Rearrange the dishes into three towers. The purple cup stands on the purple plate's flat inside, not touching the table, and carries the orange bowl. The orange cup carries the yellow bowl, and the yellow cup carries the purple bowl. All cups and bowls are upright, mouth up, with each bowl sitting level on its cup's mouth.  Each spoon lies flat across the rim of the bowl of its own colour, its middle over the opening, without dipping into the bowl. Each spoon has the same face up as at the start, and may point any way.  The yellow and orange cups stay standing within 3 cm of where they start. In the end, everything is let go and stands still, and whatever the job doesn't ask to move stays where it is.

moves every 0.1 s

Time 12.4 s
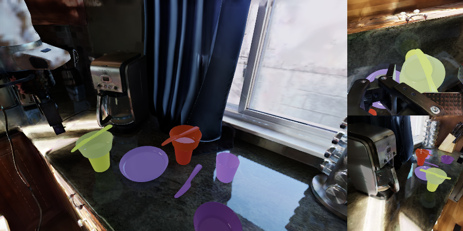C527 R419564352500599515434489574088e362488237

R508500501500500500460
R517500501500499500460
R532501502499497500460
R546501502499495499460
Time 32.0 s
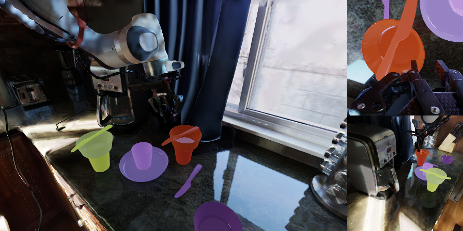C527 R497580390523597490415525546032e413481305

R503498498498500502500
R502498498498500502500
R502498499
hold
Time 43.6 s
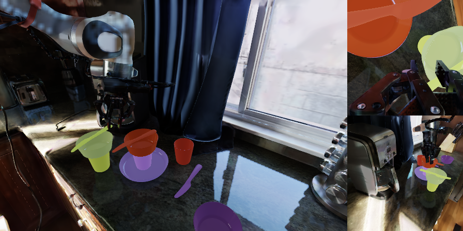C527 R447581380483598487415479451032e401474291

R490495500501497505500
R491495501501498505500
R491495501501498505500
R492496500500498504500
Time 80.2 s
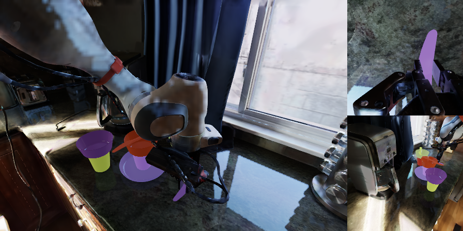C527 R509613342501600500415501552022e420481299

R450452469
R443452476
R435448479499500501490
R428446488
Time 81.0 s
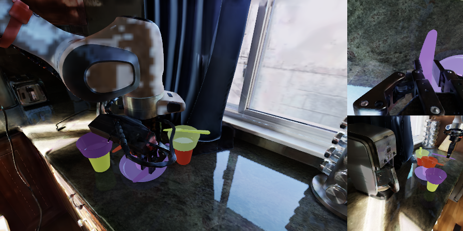C527 R480586337499600501413498550022e394472270

R433468509
R438474509499500498490
R444480508
R459488502
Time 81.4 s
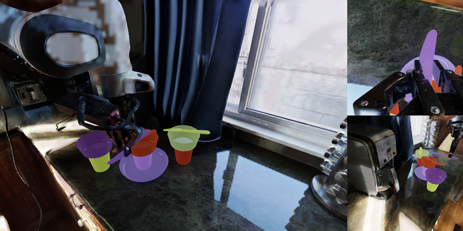C527 R465577343500600501412499548022e385474261

R460493505498501500490
R459497509
R454498516
R462499512
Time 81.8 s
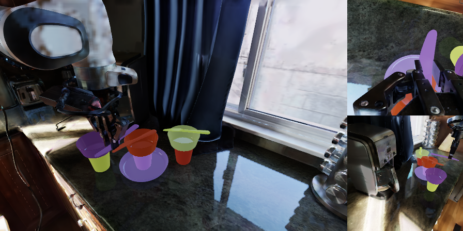C527 R455576348500600501412500547022e382474258

R461502513499501501490
R460505514
R456508518
R464507513
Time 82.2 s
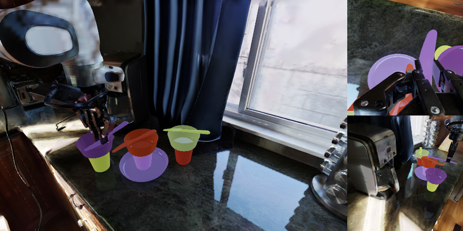C527 R445576354500600500411500546022e382474258

R466510513
R469512513500502500490
R470513514
R472514514
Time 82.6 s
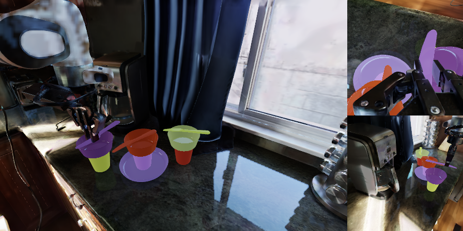C527 R437578359500600500411500546022e382474259

R477512511
R481511509
R484510507
R486510506
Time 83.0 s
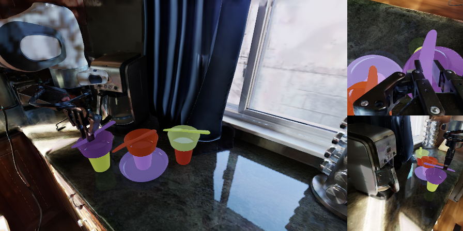C527 R432580362500600500411500546022e382474260

R486509505
R487509504
R487508504
R487508504
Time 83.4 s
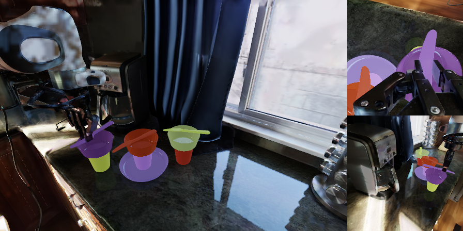C527 R430582363500600499411500546022e383474261

R489507503
R491507501
R493506500
R494505499
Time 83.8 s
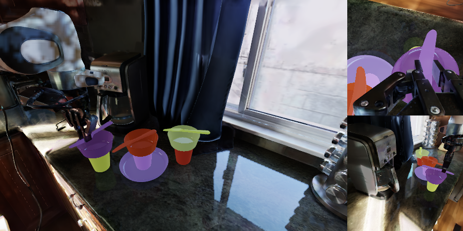C527 R429582364500600499411500546022e383474262

R494505499
R494504499
R495504499
R497502499
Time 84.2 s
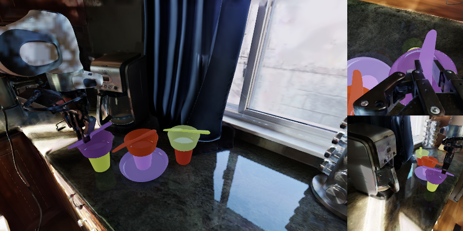C527 R427583364500600500412500547022e383474262

hold
R501499498
R502498498
R502498498
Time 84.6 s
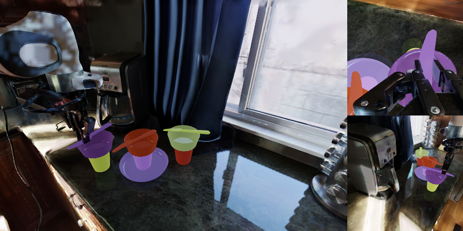C527 R427584364499600500412500548022e383474261

R501498499
hold
hold
hold
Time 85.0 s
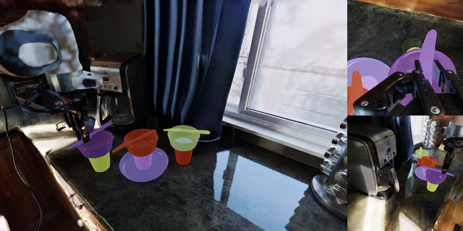C527 R427583364499600500412499548022e383474261

hold
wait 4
R502505500
R503509502
R504512503
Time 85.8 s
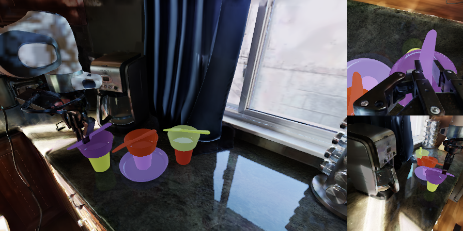C527 R427584364500600500412500548022e383474261

R505514505
R505513505
R504512505
R504510505
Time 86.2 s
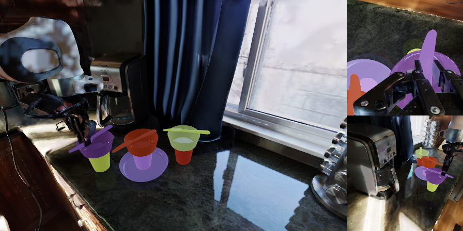C527 R427587364500600500412500548022e384473262

R504507504
R503505504500499500514
R503504504500499500511
R503503504500499500511
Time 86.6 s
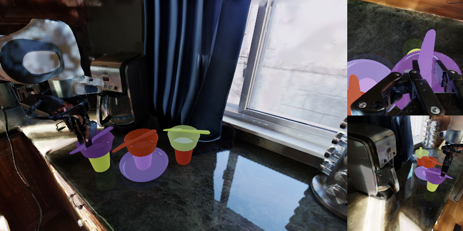C527 R428587364500600500412500548031e384473263

R503503503
R503497503
R502489502
R501472498
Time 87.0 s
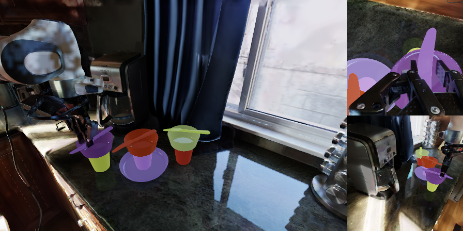C527 R428587365500600500412500548033e384473263

R499457494
R495445485499500500540
R492438479499500500540
R491446477499500500540
